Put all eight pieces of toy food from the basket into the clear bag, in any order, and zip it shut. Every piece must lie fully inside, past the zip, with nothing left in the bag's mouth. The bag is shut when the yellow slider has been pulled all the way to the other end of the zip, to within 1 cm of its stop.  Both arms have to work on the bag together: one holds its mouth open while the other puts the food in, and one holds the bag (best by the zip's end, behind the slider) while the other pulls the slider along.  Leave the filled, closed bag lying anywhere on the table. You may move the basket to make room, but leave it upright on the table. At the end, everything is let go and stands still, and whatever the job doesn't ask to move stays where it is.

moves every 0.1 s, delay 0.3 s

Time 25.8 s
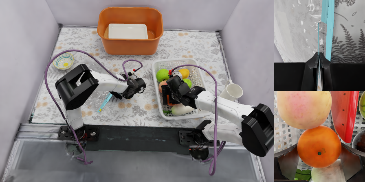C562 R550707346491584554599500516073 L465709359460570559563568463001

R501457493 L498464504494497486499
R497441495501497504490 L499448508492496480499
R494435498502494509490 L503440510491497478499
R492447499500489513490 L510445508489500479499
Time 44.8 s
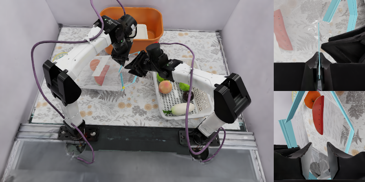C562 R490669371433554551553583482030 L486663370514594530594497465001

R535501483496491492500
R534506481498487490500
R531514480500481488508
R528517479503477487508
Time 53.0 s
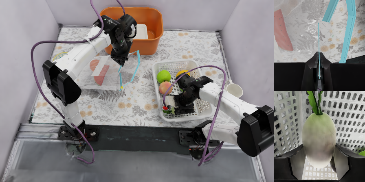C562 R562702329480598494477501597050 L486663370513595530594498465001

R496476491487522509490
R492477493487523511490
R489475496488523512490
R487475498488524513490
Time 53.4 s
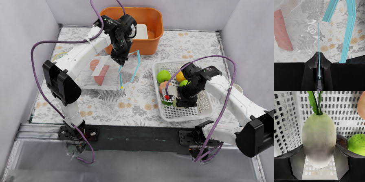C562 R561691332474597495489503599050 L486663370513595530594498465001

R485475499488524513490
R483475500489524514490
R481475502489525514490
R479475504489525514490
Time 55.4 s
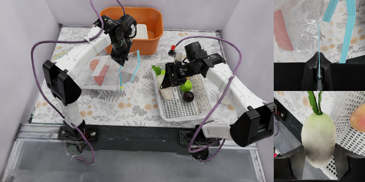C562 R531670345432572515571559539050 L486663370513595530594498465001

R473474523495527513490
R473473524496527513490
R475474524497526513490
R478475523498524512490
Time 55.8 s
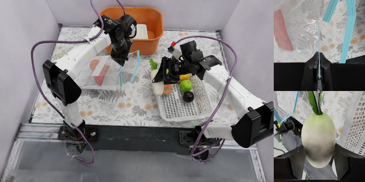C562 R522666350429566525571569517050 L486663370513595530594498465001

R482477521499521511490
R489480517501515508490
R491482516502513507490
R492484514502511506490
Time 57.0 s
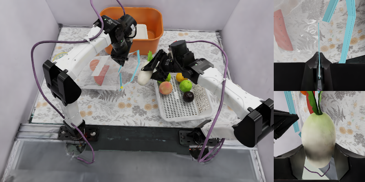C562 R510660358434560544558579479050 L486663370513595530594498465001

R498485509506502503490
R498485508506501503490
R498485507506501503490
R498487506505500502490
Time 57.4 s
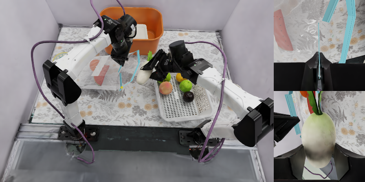C562 R510660359435560546557579476050 L486663370513595530594498465001

R499488504504500502490
R499490503503500502490
R500493501
R501497500
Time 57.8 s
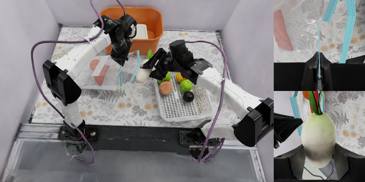C562 R509658361435558548555580478050 L486663370513595530594498465001

R501498500
R501498499
R501498499
hold
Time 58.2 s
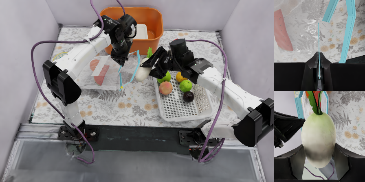C562 R509656361434557549554581480050 L486663370513595530594498465001

hold
hold
hold
hold
R486504504
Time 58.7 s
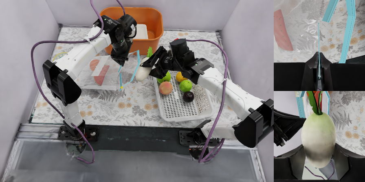C562 R509656361434556550554582480050 L486663370513595530594498465001

R472505509
R468506511
R467519511
R473530511
R474536511
R474544510
R477550508498502499490
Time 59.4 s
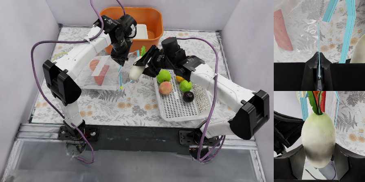C562 R501657364433556549555582482050 L486663370513595530594498465001

R479550506498502498490
R478545507
R475541507
R482532505
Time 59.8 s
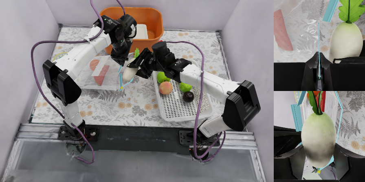C562 R493666367433555549554582482050 L486663370513595530594498465001

R491523502
R498514500499501500514
R500510499499501500514
R501512498498501499513
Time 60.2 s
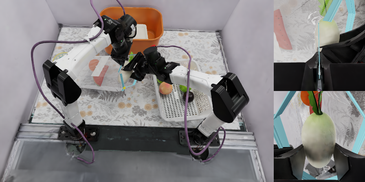C562 R487675369433556549555582482050 L486663370513595530594498465001

R502515497497501498500
R502515497497501498500
R502514497497501498500
R501512497498500498500
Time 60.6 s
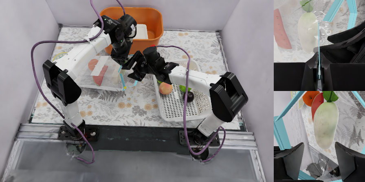C562 R486675370433554551553583483062 L486663370513595530594498465001

R512499494
R523486491
R530477490
R536465487
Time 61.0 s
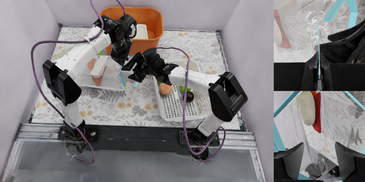C562 R486677370433555550554582481062 L486663370513595530594498465001

R539461489501498499500
R537469488500498498500
R539481489498495493505
R541489491498492490505
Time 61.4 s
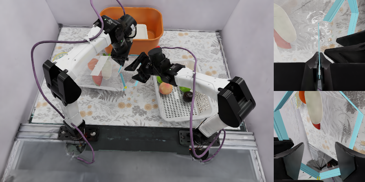C562 R493672367434555551553582480062 L486663370513595529594498465001

R544500498498488485511
R543502502499485483508
R540504504500482481513
R538511504499480479508
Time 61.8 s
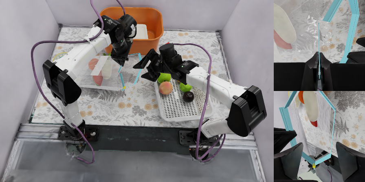C562 R504668366437560549558579479067 L486663370513595529594498465001

R540518503497480478513
R542519501496480477508
R543516501497480478508
R542514502497480478500
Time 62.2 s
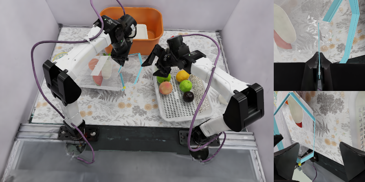C562 R516671370444571542573567486082 L486663370513595529594498465001

R531507499498484485500
R531507499498486485500
R529505499498487486500
R529504503499488486500
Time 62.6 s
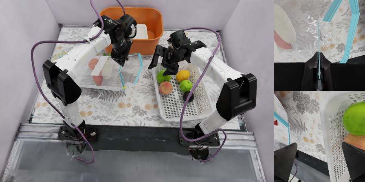C562 R527678373454583531587550496090 L486663370513595529594498465001

R523501503499491490500
R522500500499492491500
R520498499499493492500
R518497501499494493500
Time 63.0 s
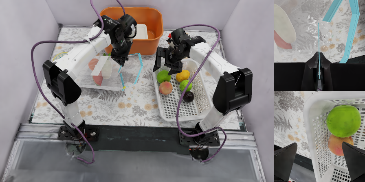C562 R534682374462589525592538505090 L486663370513595529594498465001

R517497502499495494500
R516497501498495494500
R515496501499496495500
R515495501499496495500
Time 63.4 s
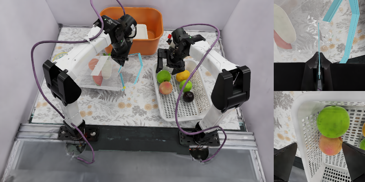C562 R539685374467592522594531510090 L486663370513595529594498465001

R514495501499496495500
R512494500498497497500
R509493499498498498500
R507492498
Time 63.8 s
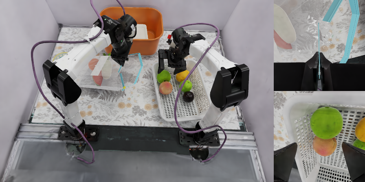C562 R542686375471593521595527513090 L486663370513595529594498465001

R506491498
R505491498
R505492498
R505493498
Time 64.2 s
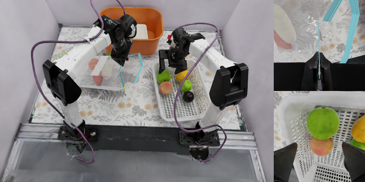C562 R543687375472594520596525515090 L486663370513595529594498465001

R503496497
R501498497
R500499498
hold
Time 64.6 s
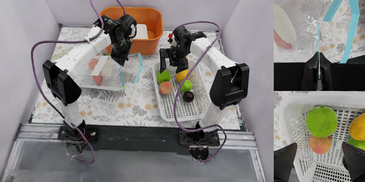C562 R544685375473594520596524515090 L486663370513595529594498465001

hold
hold
hold
R499499501
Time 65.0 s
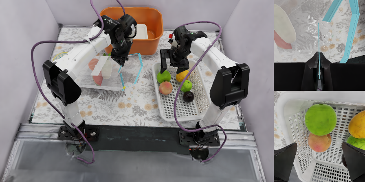C562 R545685374473595518596524514090 L486663370513595529594498465001

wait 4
R496514503
R493528505
R493534505
R493541503
R492540503
R491535504
R490532503
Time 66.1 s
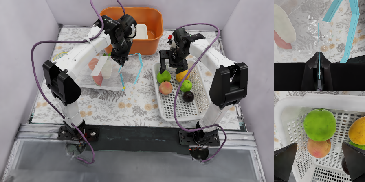C562 R544689376473594520596524515090 L486663370513595529594498465001

R490530502
R490530501
R493525498
R495519497
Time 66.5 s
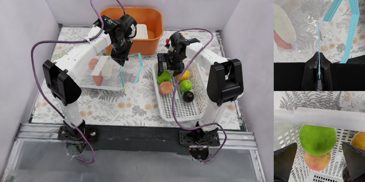C562 R543698378473594520596525515090 L486663370513595529594498465001

R497513495
R498512495
R498512494498500499460
R499512494498500499460
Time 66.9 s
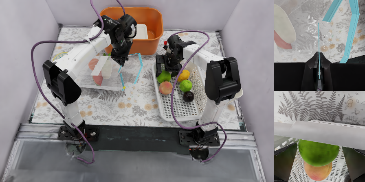C562 R541702380472594520596525515090 L486663370513595529594498465001

R499511494498500499460
R499510494498500499460
R500509494498500499460
R499509494498500498460
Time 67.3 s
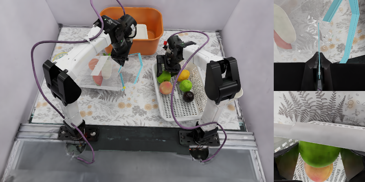C562 R541702380472594521596525515078 L486663370513595529594498465001

R501488493
R503467491
R501449490500498502490
R499433492504496506490
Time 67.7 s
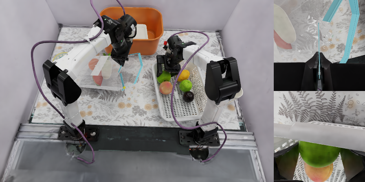C562 R541702380472594521596525515078 L486663370513595529594498465001

R495426494510493512490
R492424492514491517490
R486432488515489520490
R483440486515488521490
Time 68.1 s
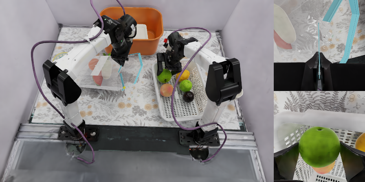C562 R540694378471594520595526516078 L486663370513595529594498465001

R479453482515488521490
R476464479516487522490
R472468478517487522490
R469466480519487523490
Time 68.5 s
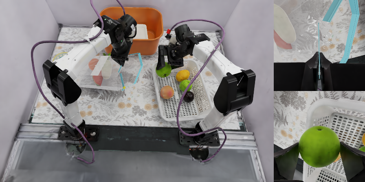C562 R535676375454584529588538528078 L486663370513595529594498465001

R466462483520487523490
R468463486518489522490
R474465490516491520490
R481471495512494515490
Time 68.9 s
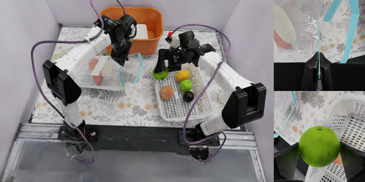C562 R529672368438571533577548541077 L486663370513595529594498465001

R484473496511494513490
R486475495510495511490
R487477493509495511490
R488477493509495510490
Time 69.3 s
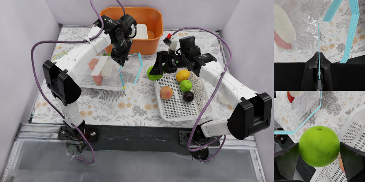C562 R522667365426558535567553552077 L486663370513595529594498465001

R489477494509495510490
R490477494509496509490
R490478493509496509490
R492479494508496508490
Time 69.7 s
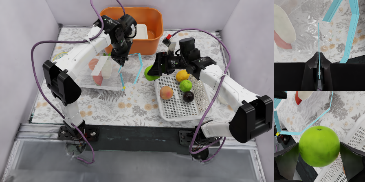C562 R519665363422551535562555557077 L486663370513595529594498465001

R494480497507497507490
R496482499506498505490
R497484499505498504490
R498485498504498504490
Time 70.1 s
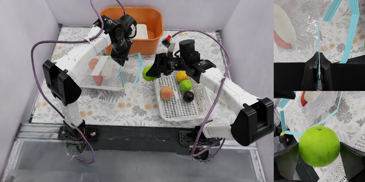C562 R517664362419546535558555560077 L486663370513595529594498465001

R498485498504498504490
R498486498504498503490
R499489499503499502490
R499494500
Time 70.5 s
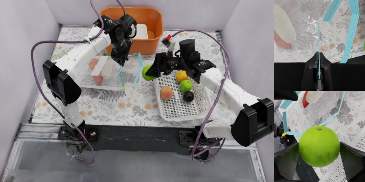C562 R516663362418544536556555562077 L486663370513595529594498465001

R500497501
R500498502
R500498502
R500498502
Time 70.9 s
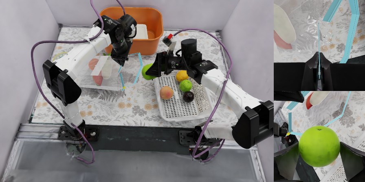C562 R516660361416542536554555564077 L486663370513595529594498465001

R500498502
R500498502
R500499502
R500499501
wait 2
R500502500
R500502500
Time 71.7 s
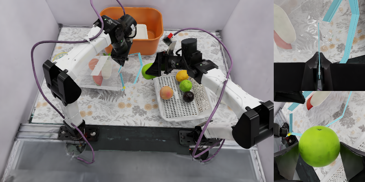C562 R516659361416541536554554564077 L486663370513595529594498465001

R500502500
R486503504
R472504509
R466504511
R462504514
R462502517503503502490
R468499517503504502490
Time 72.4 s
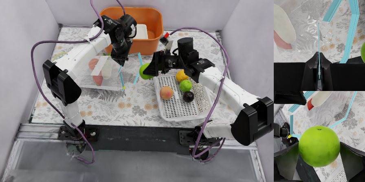C562 R511660362416543533553555564077 L486663370513595529594498465001

R473509516503504502490
R479518514503504502490
R480526513503503502490
R480533511503503502490
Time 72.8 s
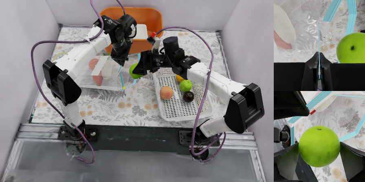C562 R500663365416544532553555564077 L486663370513595529594498465001

R479536509
R477534509
R482521507
R491512505
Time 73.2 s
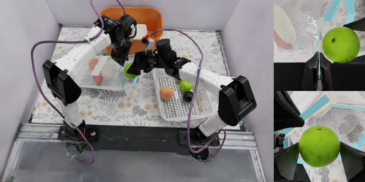C562 R494670368416542534553555565077 L486663370513595529594498465001

R498504504502502501514
R500501503501502501514
R501503502501502500513
R502504501
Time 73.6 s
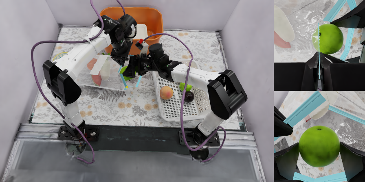C562 R488676370416542534553555565077 L486663370513595529594498465001

R502505501
R502505500
R502506498
R513496494
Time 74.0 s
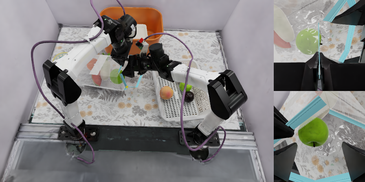C562 R488675371416541535553554565090 L486663370513595529594498465001

R523485491
R529477489
R535469487
R539467487
